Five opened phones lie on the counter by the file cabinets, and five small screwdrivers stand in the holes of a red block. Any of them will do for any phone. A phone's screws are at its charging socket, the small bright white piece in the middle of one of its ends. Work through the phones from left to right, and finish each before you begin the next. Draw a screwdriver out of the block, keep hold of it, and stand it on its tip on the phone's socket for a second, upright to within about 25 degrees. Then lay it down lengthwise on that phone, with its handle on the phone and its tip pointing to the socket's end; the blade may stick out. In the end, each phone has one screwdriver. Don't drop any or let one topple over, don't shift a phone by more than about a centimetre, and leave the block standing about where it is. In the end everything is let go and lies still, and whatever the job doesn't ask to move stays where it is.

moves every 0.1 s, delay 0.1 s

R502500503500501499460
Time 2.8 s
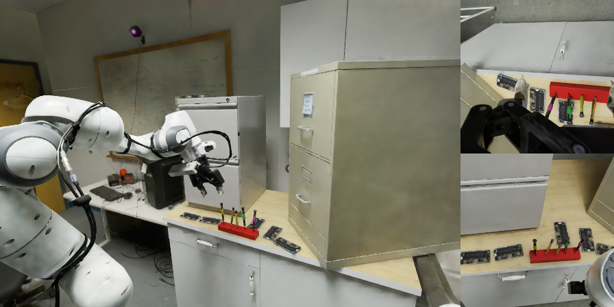C513 R476594459534594506422525558088e394519353

R505500506500502498460
R513504516501508491460
R522507526501514484460
R532514537504519476467
R539521545507521471477
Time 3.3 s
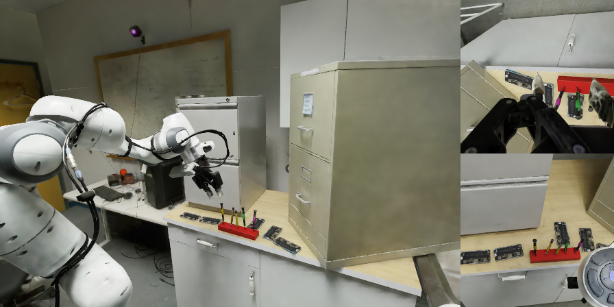C513 R479595463543590504430531564051e395519357

R543526549512519469487
R544530550516517469500
R542532548521511472500
R540533547524505475500
R537536544526499480500
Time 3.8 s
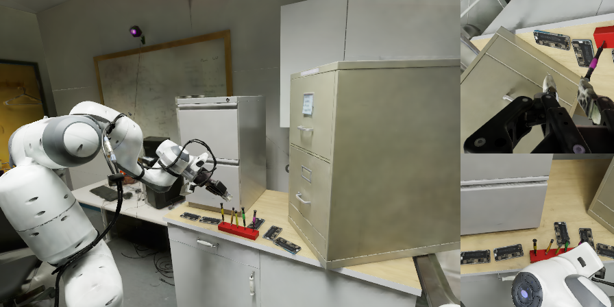C513 R493605479576565504460541582033e401517373

R533539540527494485500
R528544534527489494500
R523549529526486500500
R520553522522484508500
R518555518519483514500
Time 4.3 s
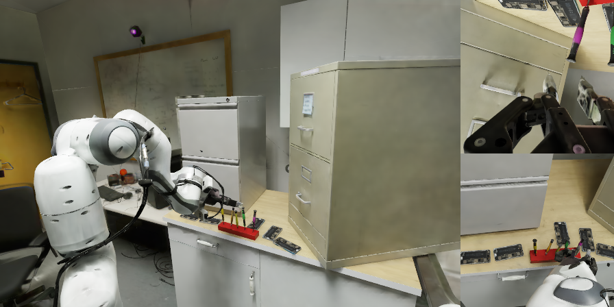C513 R506623493582545534454517587033e419519384

R517552515513485518500
R517549515509488519500
R516540515505492515500
R514533515504495511500
R509522513502497507500
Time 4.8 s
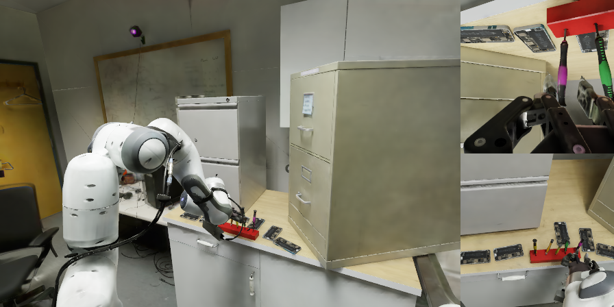C513 R511638495568554550442498581033e434523388

R506513510502497504500
R503505507501498503500
R502500503
R501498501
R501497499
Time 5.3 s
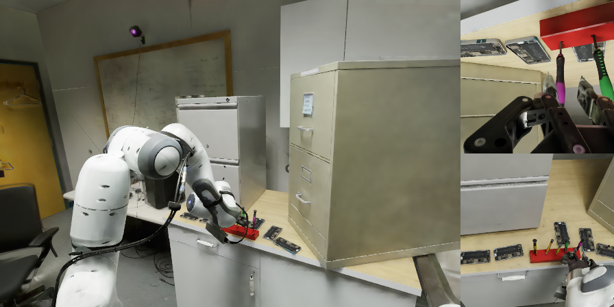C513 R512643499565556552440494580033e440527391

R501498499
R502498498
R502498498
R501499499
hold
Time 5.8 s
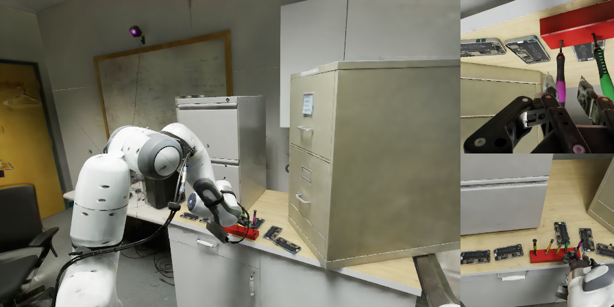C513 R513643498564556553440494580033e441527390

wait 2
R502501502
R504503504
R510508510
R515513514
R518517517500500499500
R519520518
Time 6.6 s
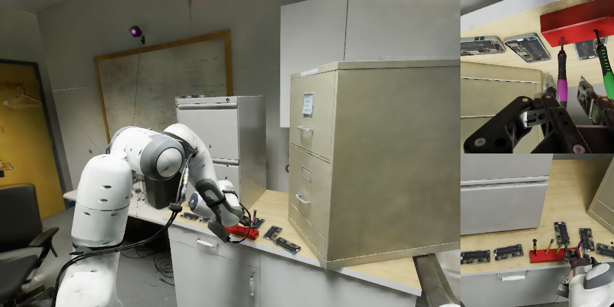C513 R515643500564556553440493580033e443528391

R515517516
R511514513
R507509510
R505505507499499497500
R504503506499500497500
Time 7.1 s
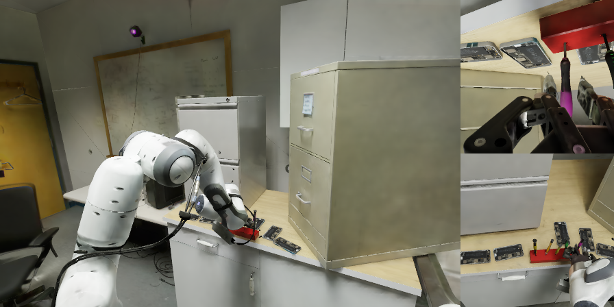C513 R519648503563557553440491580033e448532393

R503502505499500497500
R502502504499500497500
R502503504
R502503503
R501503502
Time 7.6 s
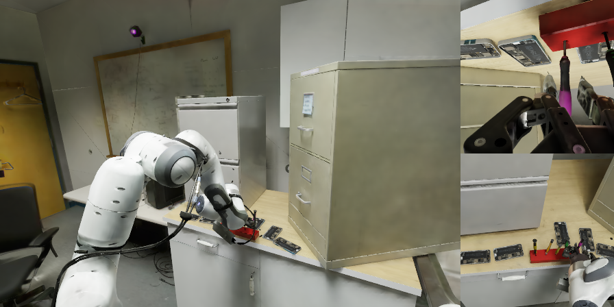C513 R519648504564556553440493579033e449532394

R501502500
hold
hold
hold
hold
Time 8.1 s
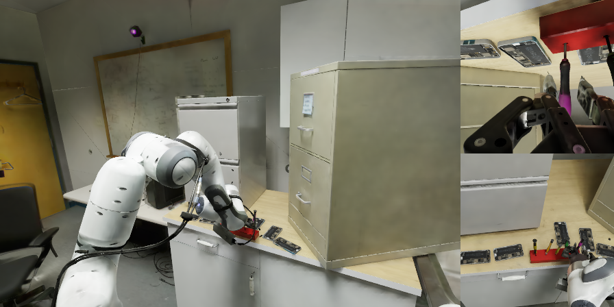C513 R520649504564555553440494579033e449533394

hold
hold
R500499499500500501467
R500499499500500501467
R500499499500500501469
R499500499500500501480
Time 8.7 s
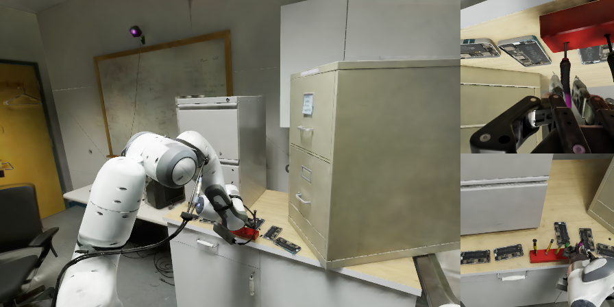C513 R520648505564555553440494579011e449533394

R499500499500500501489
R499500499500500501490
R499500499500500501490
hold
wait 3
R498500499500500499490
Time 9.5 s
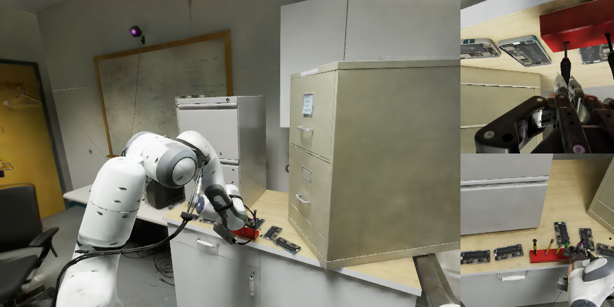C513 R520648505564555553440494579011e449533394

R498500499500500497490
R496500499500500493490
R494499499500500489490
R493496498500500488490
R492493497500500489490
R493485496500499491490
R494476496500499493490
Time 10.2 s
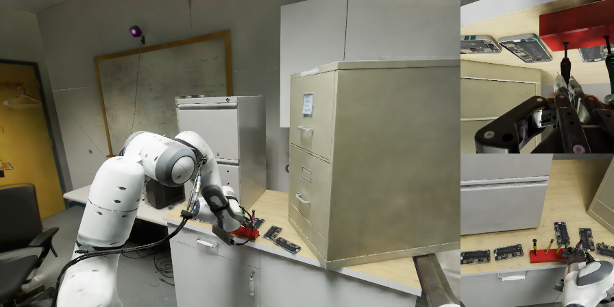C513 R519648505568551552440498580011e447532395

R494469496500499494490
R494465496500499495490
R493471494500499496490
R491478493500500497490
R485487487
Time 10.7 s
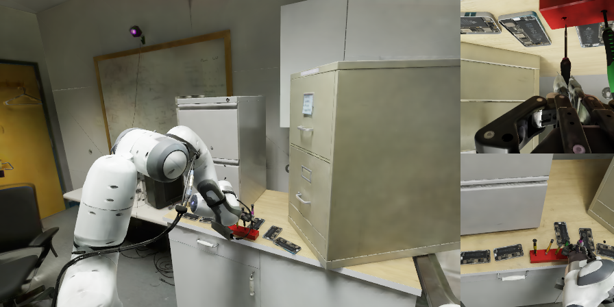C513 R518640505569549553439499579011e443529393

R479493482
R468495483500499498490
R459493485500497498490
R449489499501494498490
R442486512501490498490
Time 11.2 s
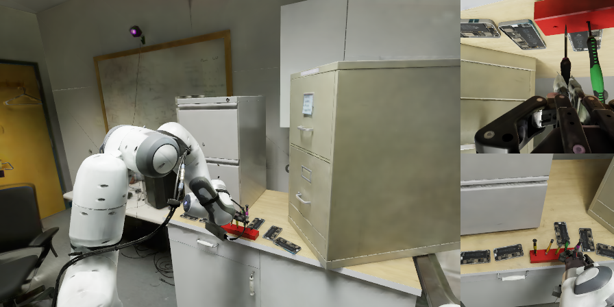C513 R510640502568550554437501578011e438526391

R434484528501487498490
R428483539500484498490
R425485545500482499490
R425486548499481498490
R427487550499481498490
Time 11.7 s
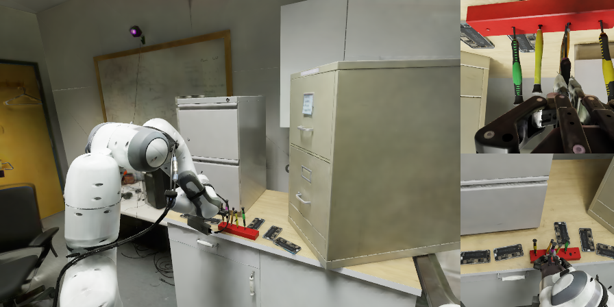C513 R484637513556551565424500565011e431524392

R429488553499481499490
R430492556499481499490
R430497559499481500490
R433503563499481501490e529522531
R435506566498481501490e534528537
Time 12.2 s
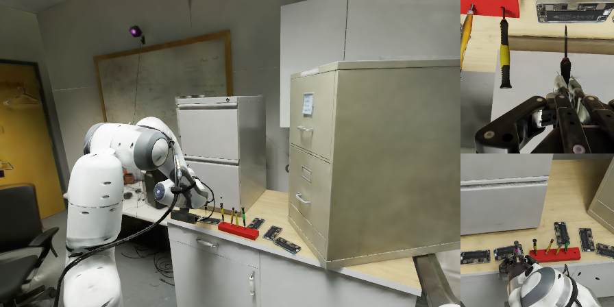C513 R456632530539552576411502545011e429525397

R439509570498481502490
R442510574498480502490
R444512576499480502490
R446513576499481502490
R453518569499483502490
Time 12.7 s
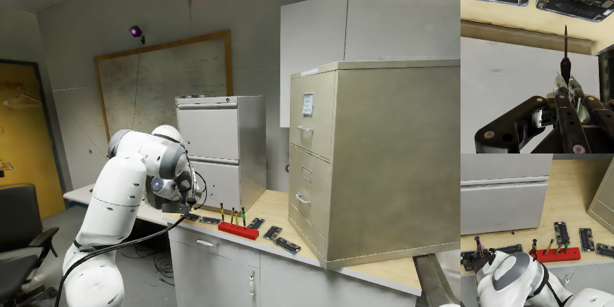C513 R433633552519555581402502522011e437534409

R460522562499485501490
R472527548499489501490
R483531536499493500490
R493531523500496500490
R499529515
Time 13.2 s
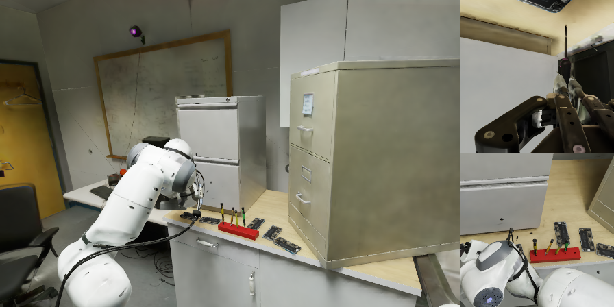C513 R419639568505557582400500506011e441548423

R502521510
R502514508
R501507508
R501503507
R500502506
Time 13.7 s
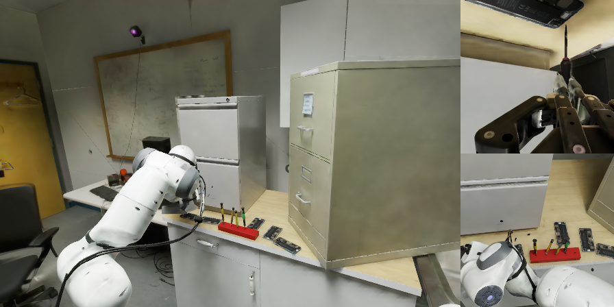C513 R419645570503558582400499505011e443553426

R500502506
R500503505
R500503505
R500503504
R500502504
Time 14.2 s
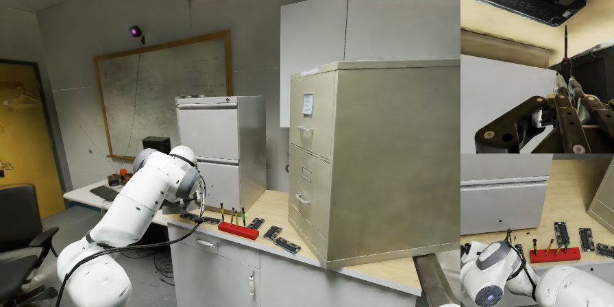C513 R419645571503557582400500503011e443554427

R501500503
hold
hold
hold
hold
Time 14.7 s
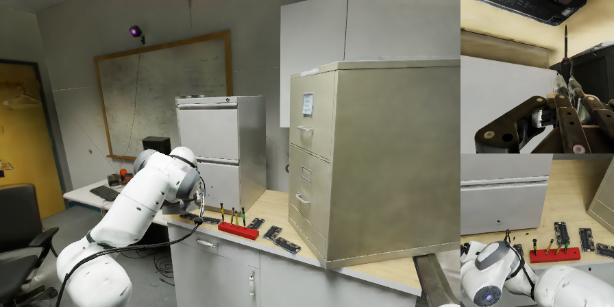C513 R419646572504556583400500504011e443555427

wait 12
R501502498
R501503499
R500506498499500500490
R500509497
R500511497
R500512496498500500490
R500511496
R501511497
R500509497
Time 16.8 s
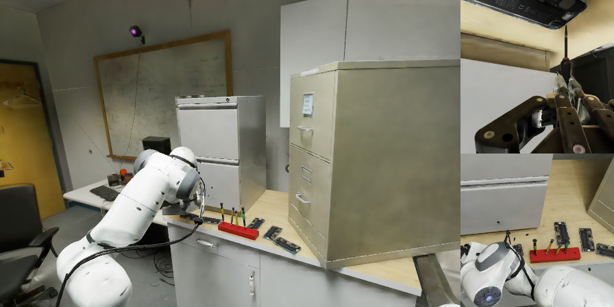C513 R419647571504557582400501504011e443555427

R500508498
R500508498
R500508498
R500507499
R500505500
R500503500
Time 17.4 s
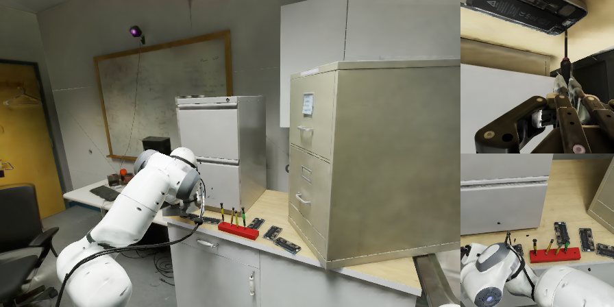C513 R419648571504557582400501504011e443555427

R500503500
R500503500
R500503500
R500503500
R500503500
R500503500
R500503500
R500503500
R500503500
R500503500
R500503500
R500503500
R500503500
R500503500
R500503500
R500503500
R500503500
R500503500
R500500501
R500497502
R500488504501500500490
R500479506503500500490
R500477506503501500490
R500475507502502501490
R501476506500507506490
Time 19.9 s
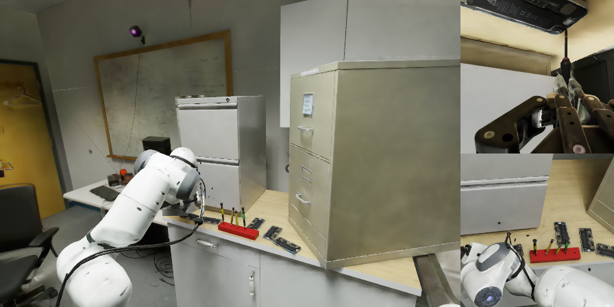C513 R419648571504557582400500505011e443555428

R502478506497511509490
R505481505493517514490
R507482505490522518490
R508483503488527522490
R510485501487530525490
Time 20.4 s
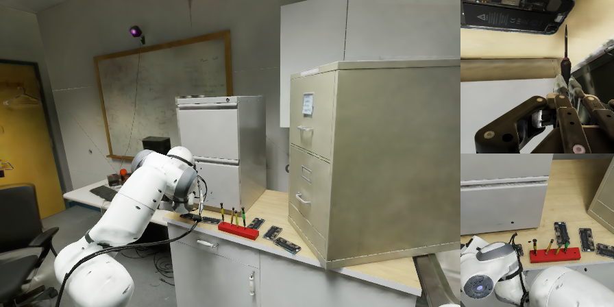C513 R421647573508566575405482527011e441554428

R510489496485532528490
R508492493483534530490
R506493492482535533490
R505495494483535534490
R505497497484536536490
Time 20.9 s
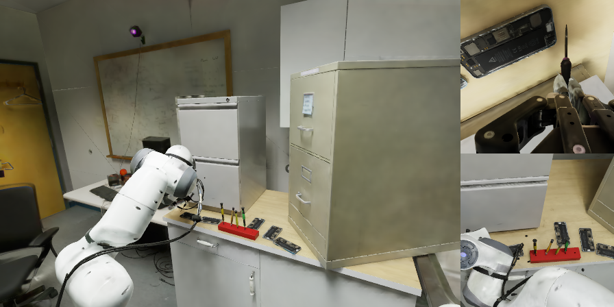C513 R424648571511584552439464571011e441554428

R504499499484537537490
R502499500484539538490
R500498501484539538490e511524509
R498496501484540538490e511523508
R496495500484540538490
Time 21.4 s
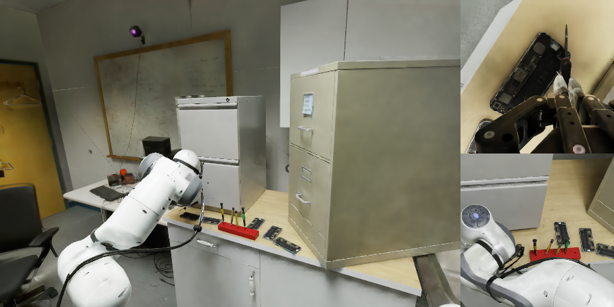C513 R426652567490595529497470595011e445561430

R495493501486537534490
R495491501487533531490
R496488503491525524490
R497486504494519518490
R498486506498512512490
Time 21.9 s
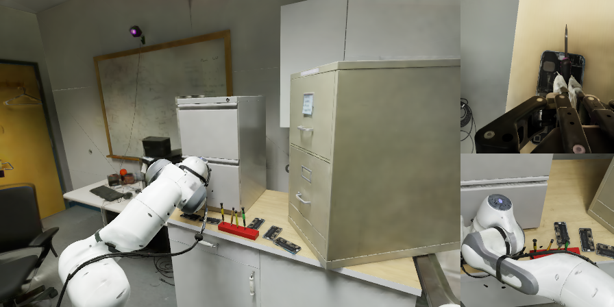C513 R425656564467592520543496590011e449567432

R499487506500507508490
R500490506501504506490
R501493507502503505490
R502495508502503504490
R503496508503503503490
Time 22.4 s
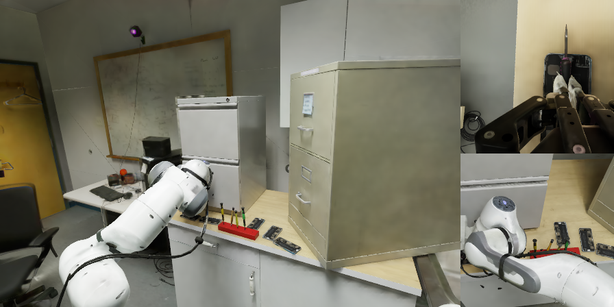C513 R424659564463591519548502588011e450569432

R504494510503503503490
R505493511504503502490
R506491511504502502490
R506492510504502502490
R506492510504502502490
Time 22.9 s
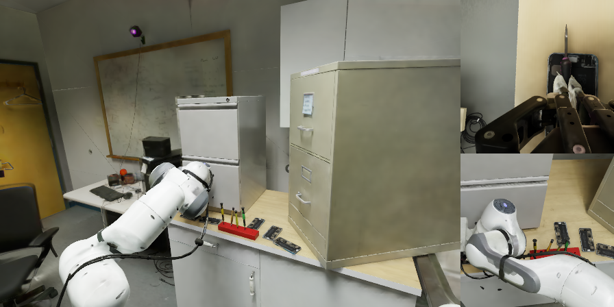C513 R423662563462590519549502587011e450571432

R506493510504502502490
R506493510504502502490
R506493510503502502490
R506493509503502502490
R506493509503502502490
R505493508503502502490
R504493506503501501490
R501493504
R499493502
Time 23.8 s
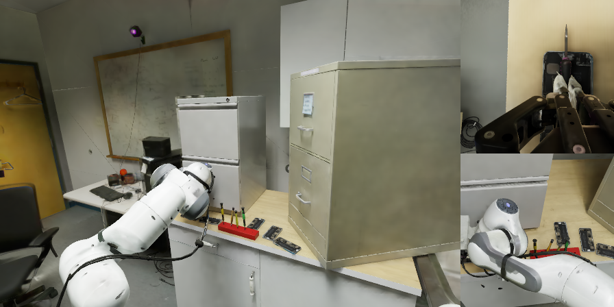C513 R425661565461590522551501586011e451572432

R498494500
R498495500
R500498499
R501499498
R502500498
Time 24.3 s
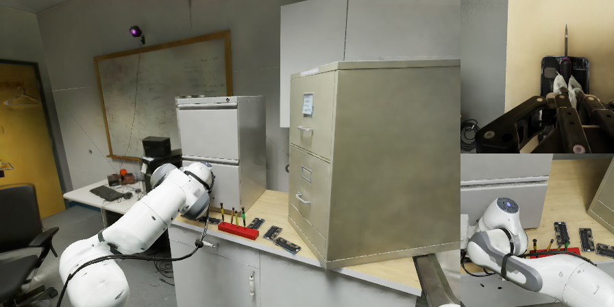C513 R425660566460589523550500587011e451572432

R501500498
R501500498
R501500498
R501500498
R501500498
R501500498
R501500498
R501500498
R501500498
R501500498
R500500498
R500500498
R500501498
R500501498
R500501498
hold
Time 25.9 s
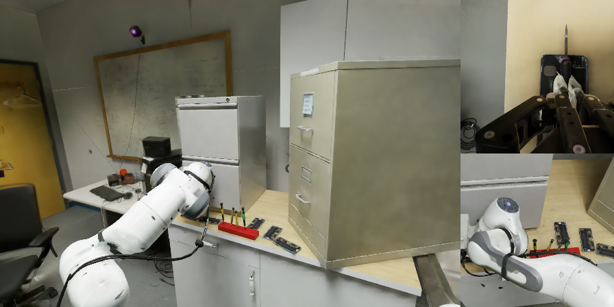C513 R425660566461589523550500587011e451572432

hold
hold
hold
R499500500499500501523
R499500500499500501523
R499500500499500501523
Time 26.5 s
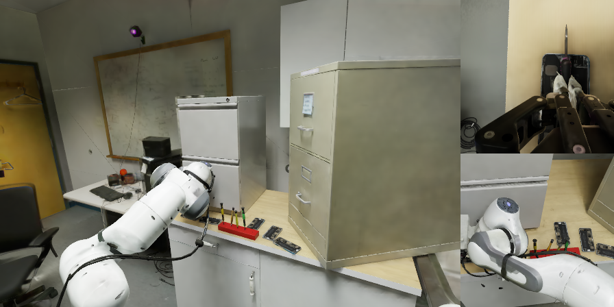C513 R425660566461589522550500587015e451571432

R500500501500500500514
hold
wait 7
R501497501
R501495501
R502486500
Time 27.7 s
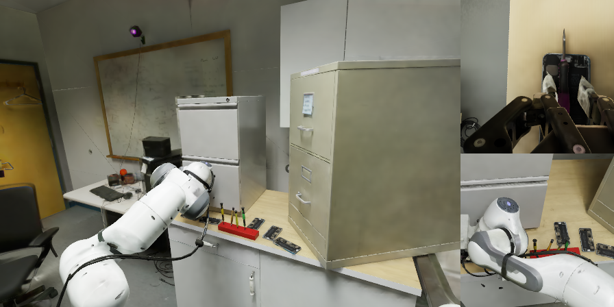C513 R425659566461589522550500587034e451571432

R502477498
R506471493497497496500
R509467488494494491500
R518473478488487479500
R526481472484481468500
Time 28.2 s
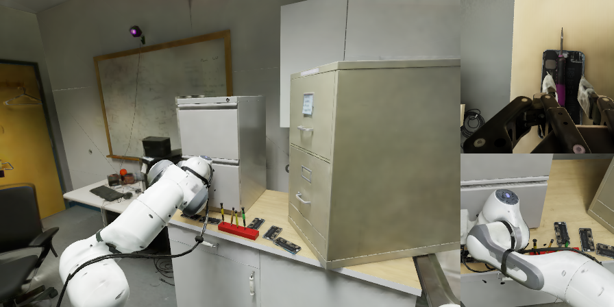C513 R428652563464592517547501588034e448567432

R535491467480476454500
R540496465479473447500
R542498464481473443500
R544499464483474442500
R547500461487475441500
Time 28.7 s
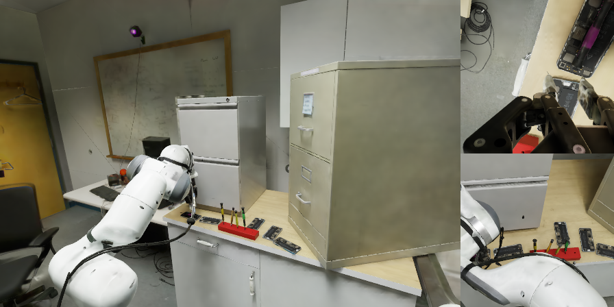C513 R440647549527596489518506598034e430559436

R549500456489475441500e461462485
R549500451493475441500e465458478
R547499448496473441500
R543499450500472446500
R539501452502471451500
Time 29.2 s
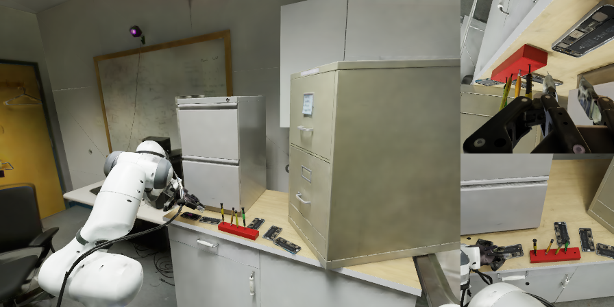C513 R460645535588548497497511599034e418551434

R533504462502475464500
R525506473502479475500
R511506486501485487500
R499505496500489494500
R488505502499491498500
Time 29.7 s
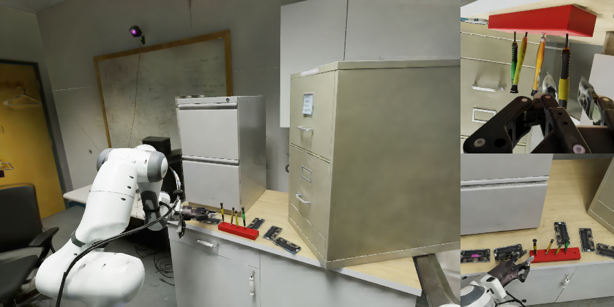C513 R476645524598515513485511598034e415547431

R483506505499492500500
R482508506498492500500
R482511505498492500500
R483512505498492500500
R483513505498492500500
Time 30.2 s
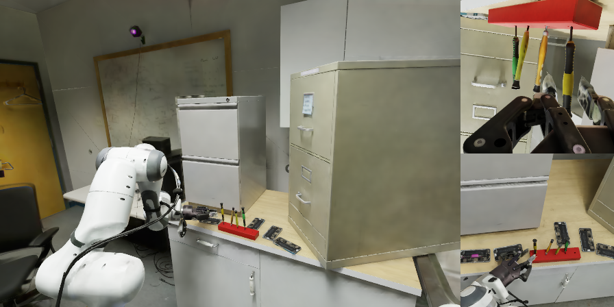C513 R475644524598514514484511598034e415546430

R485512504498493501500
R489510503499495502500
R494506503500497502500
R498503503
R501500502
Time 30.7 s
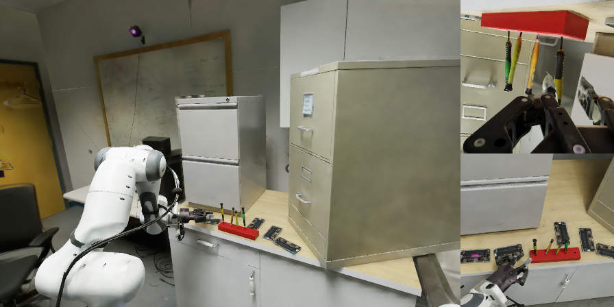C513 R471647525597514520478513597034e414546430

hold
R502500500
R502500500
hold
hold
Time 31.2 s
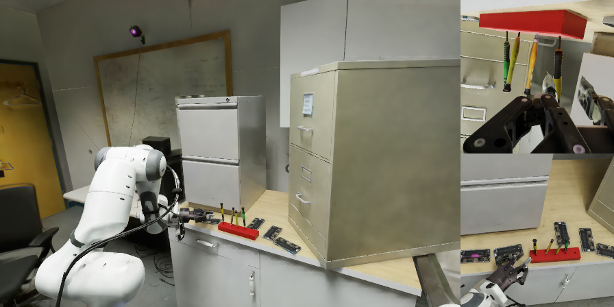C513 R471647525597515521478512597034e414545430

hold
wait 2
R504501501
R508501501
R517503503
R524504505
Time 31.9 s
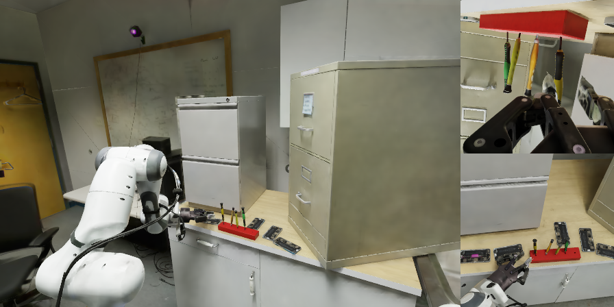C513 R472647525597515520478512597034e415545430

R528504506
R529505507
R522504507
R515504508
R508504508
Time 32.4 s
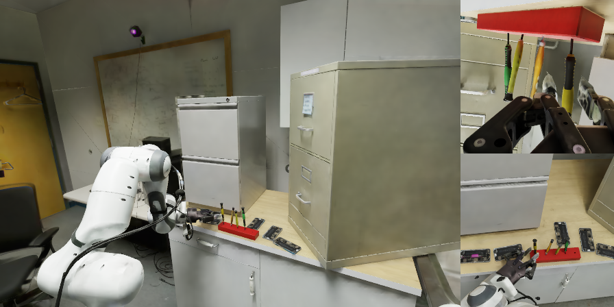C513 R481647525597516520478512597034e419545429

R503504508
R502504508
R502504507
R502504507
R502504507
R502504507
R502503505
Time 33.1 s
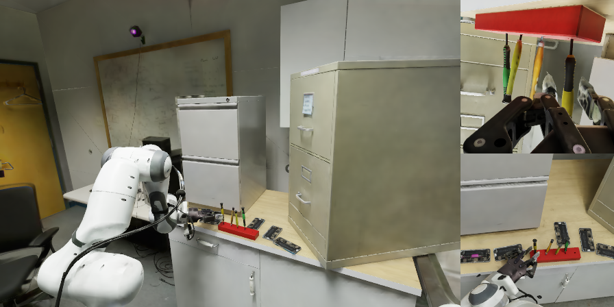C513 R482648526597516520478511597034e419546430

R501502504
R499500502
hold
R499498499
R500498498
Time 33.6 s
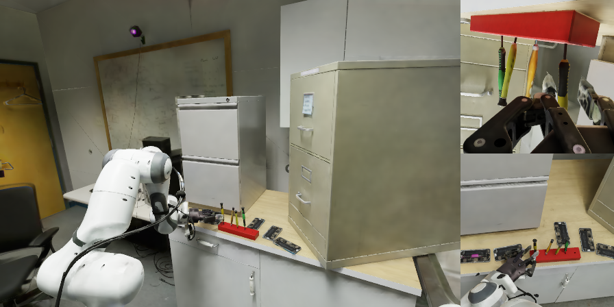C513 R482649528597515521478512597034e419548431

R501498498
R501498498
R500498498
R500498498
R500498498
R500498498
R500498498
R500498498
R500498498
R500498498
R500499498
R500499498
R500500497
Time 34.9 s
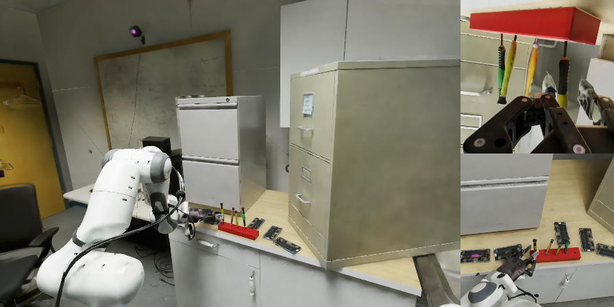C513 R482648528597515521478512597034e419548431

R500501497
R500501497
R500501497499501500466
R500500498499501500466
R500500498499501500469
R499500498500501500479
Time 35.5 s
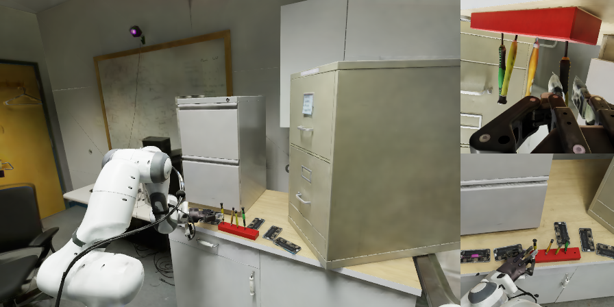C513 R482648527597514520478513597016e419547431

R499501500500500501489
R499501500500500501490
R499501500500500501490
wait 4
R499501499501500501490
R499501499502500502490
R500501497506500504490
R501501495510500505490
R501498494510500505490
R501495495509500504490
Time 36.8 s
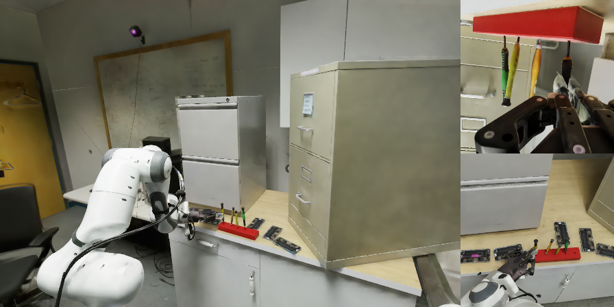C513 R483648526597517520479507597011e419546429

R500486496506499503490
R499479497504499501490
R499474498503499501490
R499473498
R499479500
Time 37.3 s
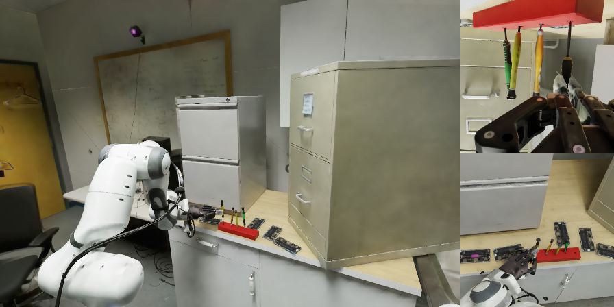C513 R483642526596518521478501598011e419542426

R498485502
R491490511499500502490
R483494519498500504490
R470495535498500507490
R460494549498500509490
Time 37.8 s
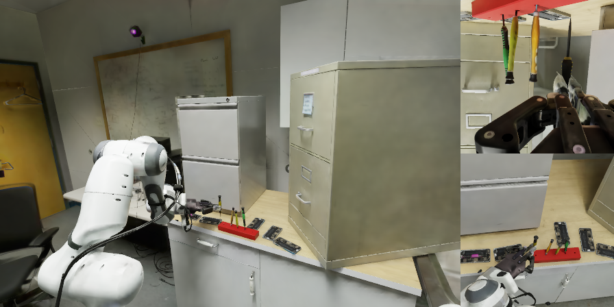C513 R477636528595522521478501598011e417539423

R452496560498500510490
R449502566497500510490
R455515562497501509490
R462525557497501508490
R478534543498502505490
